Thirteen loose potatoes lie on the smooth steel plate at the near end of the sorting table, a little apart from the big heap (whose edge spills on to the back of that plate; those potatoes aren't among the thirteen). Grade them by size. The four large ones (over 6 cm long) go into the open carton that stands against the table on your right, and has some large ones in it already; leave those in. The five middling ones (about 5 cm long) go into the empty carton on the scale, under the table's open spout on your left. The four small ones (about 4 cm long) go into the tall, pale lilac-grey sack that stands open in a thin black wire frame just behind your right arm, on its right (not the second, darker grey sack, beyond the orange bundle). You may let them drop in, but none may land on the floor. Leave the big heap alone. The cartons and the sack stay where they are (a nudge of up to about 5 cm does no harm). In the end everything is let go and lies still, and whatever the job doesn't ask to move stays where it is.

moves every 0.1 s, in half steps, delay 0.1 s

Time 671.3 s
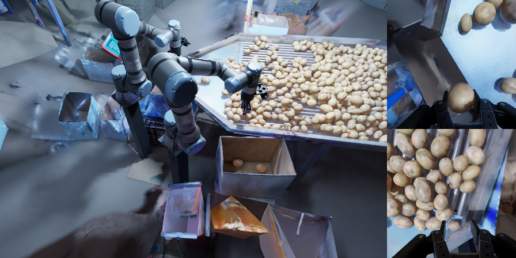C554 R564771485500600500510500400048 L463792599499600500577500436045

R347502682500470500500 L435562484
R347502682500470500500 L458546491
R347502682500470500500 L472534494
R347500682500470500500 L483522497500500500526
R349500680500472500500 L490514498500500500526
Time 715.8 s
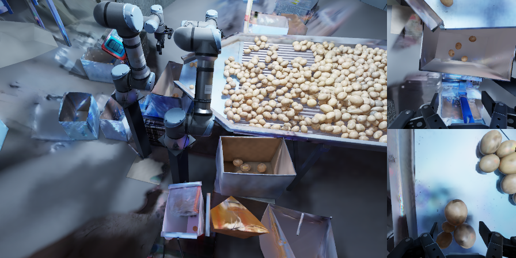C554 R529786626500600499555500417075 L441778628499600501483500401077

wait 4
R500512500
R500524500
R500542497
R499560496
R499568496
R500572497
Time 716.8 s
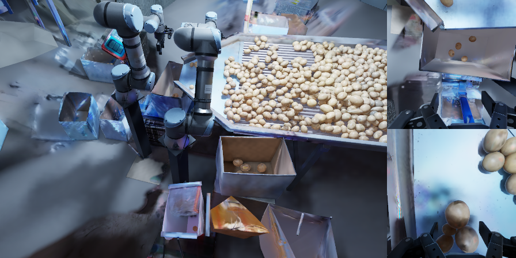C554 R528791626500600500555500417075 L441778628499600500483500401077

R500574497
R500576497
R500572497
R502566496
R502554496
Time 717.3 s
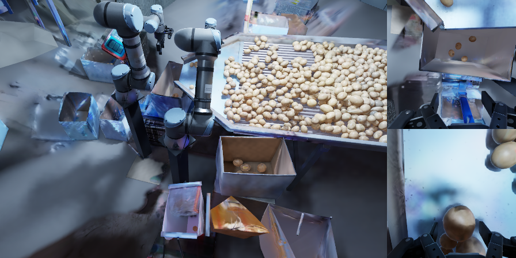C554 R528803626500600500555500417075 L441778628499600500483500401077

R500542497
R500524497500500500460
R500512497500500500460
R500504497500500500460
hold
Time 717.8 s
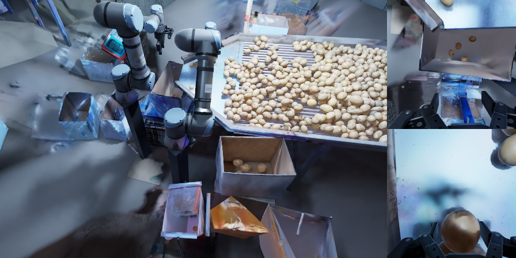C554 R528806626500600500555500417061 L441778628499600501484500401077

R500502497500500500460
R500502497500500500460
R500500497500500500460
hold
hold
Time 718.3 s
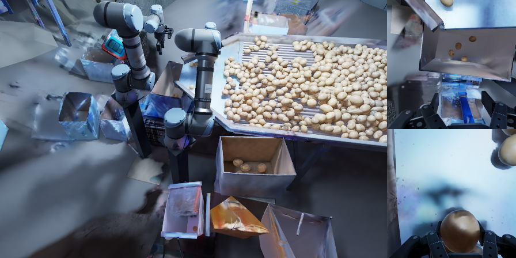C554 R528806626500600500555500417061 L441778628499600501484500401077

hold
R500486497
R500472497
R502428493
R503388492
R509352463
R517330434500504500490
R530350383500508500490
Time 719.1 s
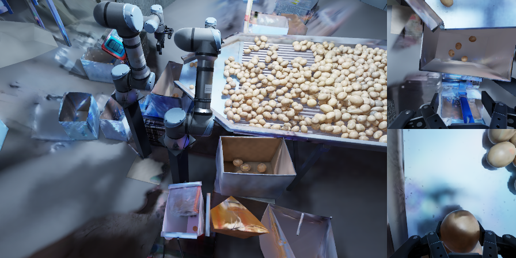C554 R529790622500600500555500417061 L441778628499600501484500401077

R541378340500510500490
R548420305500514500490
R553452283500516500490
R556474272500518500490
R558486265500520500490
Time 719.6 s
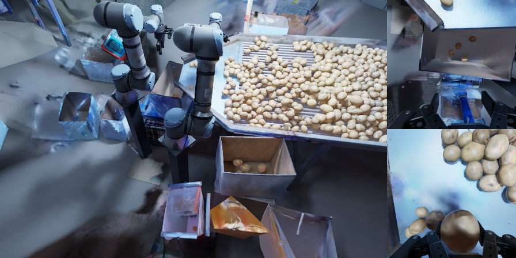C554 R535778598500600499550500413061 L441778628499600501484500401077

R558492262500522500490
R557496261500522500490
R557498261500524500490
R557498261500524500490
R558500262500524500490
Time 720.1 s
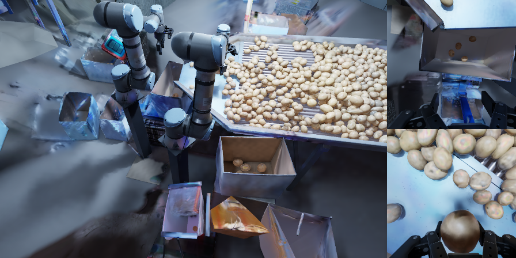C554 R545777558500600499538499408061 L441778628499600501484500401077

R558500262501526499490
R562500264501526499490
R565500264501526499490
R569500265500526500490
R572500265500526500490
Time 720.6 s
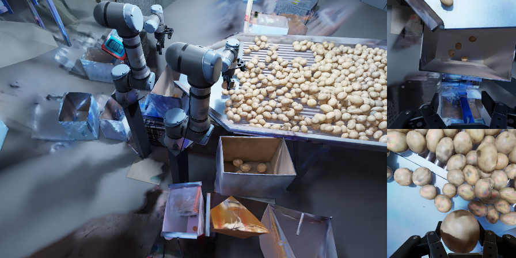C554 R555777523500600500526500403061 L441778628499600501484500401077

R578500268500526500490
R580500268500526500490
R586500271500526500490
R589500272500526500490
R594498274500526500490 L513502499500500500482
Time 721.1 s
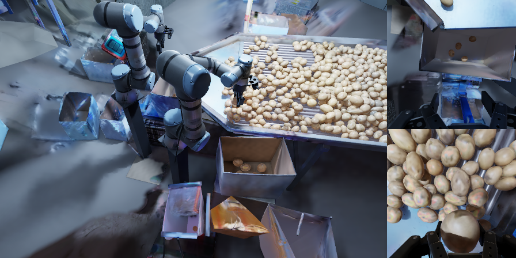C554 R568777489500600500512500401061 L441778628499600501483500401077

R599498276500526500490 L526504498500500500482
R604498279500526500490 L565508493500504500482
R608498280500524500490 L601512492500508500490
R613498282500522500490 L645516486500516500500
R615498285500522500490 L679520482500524500500
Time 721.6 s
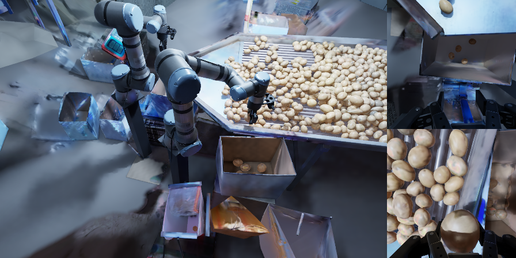C554 R582777459500600500500500400061 L450779627499600500481500402059

R618500285500520500490 L704522479500532500500
R621504285500520500490 L718524477500536500500
R615510293500516500490 L714524475500536500500
R612518302500516500490 L709524475500532500500
R598526324500512500490 L683522477500524500500
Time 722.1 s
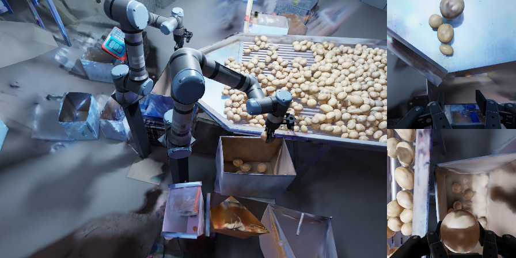C554 R602778425499600500489500401061 L483782624500600501464500407059

R586532346500510500490 L660520480500516500500
R567534379 L628518483500510500500
R550534405 L601514487
R536530433 L571510490
R525524454 L550508494
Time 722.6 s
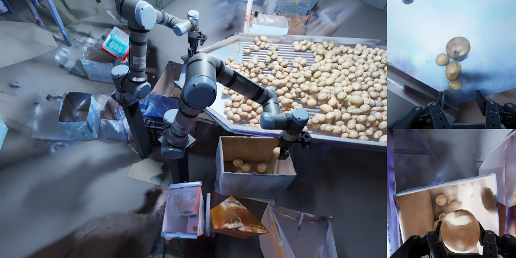C554 R611783408499600500486500401061 L502784622500600501458501409059

R515516472 L531506495
R509508483 L517504498
R504504490 L510504499
R502500493 L506502500
R502500496
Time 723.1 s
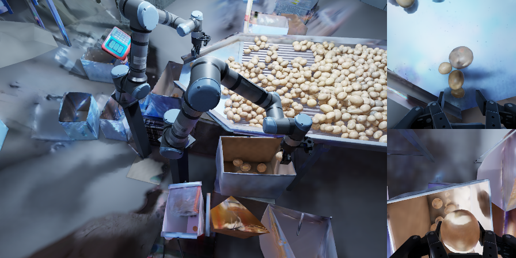C554 R613785406499600500486500401061 L505785621500600501458501409059

R502498496
hold
hold
hold
hold
hold
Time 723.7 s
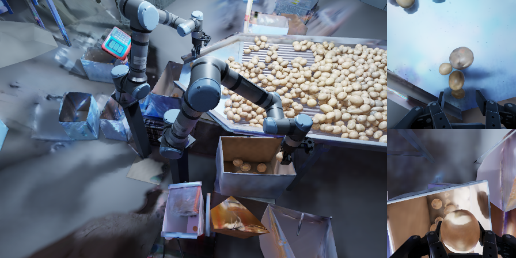C554 R613785405500600500486500401061 L505785621500600501458500409059

hold
R499500501500500500526 L499514501
R499500501500500500526 L500528503
R499500501500500500526 L501548504
R499500501500500500526 L503566506
R499500501500500500522 L501574504
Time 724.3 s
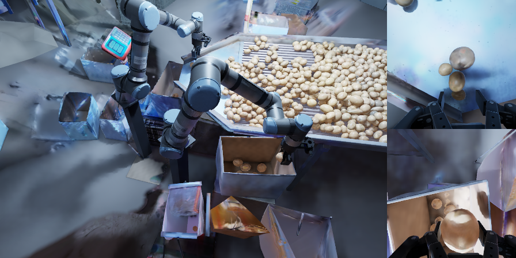C554 R613785405499600500486500401079 L505789622500600501458500409059

R500500500500500500507 L500578503
L500578503
L499578501
L499574501
L499570501
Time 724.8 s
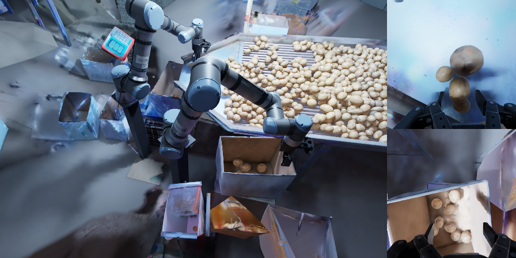C554 R613785405499600500486500401086 L506801622500600501458500409059

L499558501
L499544501
L499526501500500500460
L499512501500500500460
L499504501500500500460
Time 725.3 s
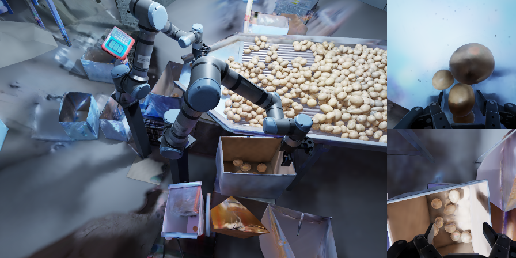C554 R613785405499600500486500401086 L506807622500600501458500409059

hold
L499500501500500500460
L499500501500500500460
L499500501500500500460
R493494513500500500482 L499488501500500500460
